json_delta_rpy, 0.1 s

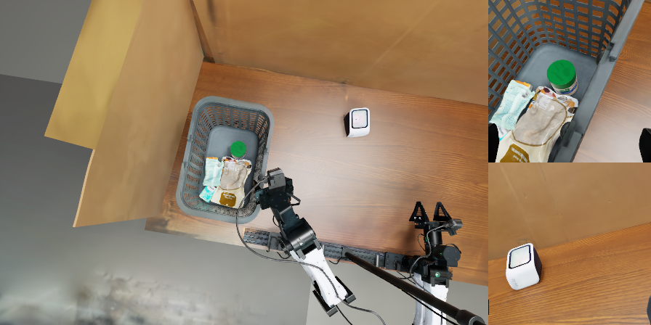R 243 -219 194, 99 15 -3, 13 -93 -34, 99. L 223 413 344, 65 43 -63, 46 -88 -12, 81. Camera 129 475 1315, 14 2 -99, 16 -99 0

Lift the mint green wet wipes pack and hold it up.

{"left": {"position": {"x": -1.4, "y": 21.9, "z": -1.6}, "rotation": {"roll": -0.5, "pitch": 3.4, "yaw": 1.1}, "grip": 0.80}}
